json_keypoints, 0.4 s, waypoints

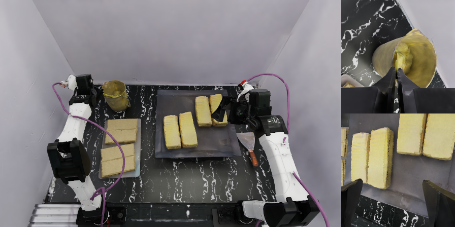R 354 -209 288, 67 37 -64, 14 -92 -38, 88. L 536 374 194, 75 28 -60, 64 -53 55, 3. Camera -82 31 985, 53 -2 -85, 0 -100 3
{"right": {"points": [273.1, -253.2, 364.5, 346.6, -159.7, 308.0, 361.5, -258.9, 267.1]}, "left": {"points": [446.1, 340.3, 265.7, 543.8, 368.1, 200.8, 528.9, 380.5, 187.8]}}

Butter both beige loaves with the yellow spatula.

{"right": {"points": [273.0, -253.2, 364.4, 346.5, -159.7, 308.0, 361.6, -259.0, 267.2]}, "left": {"points": [454.0, 332.1, 238.0, 551.8, 362.6, 174.7, 539.2, 373.6, 163.7]}}
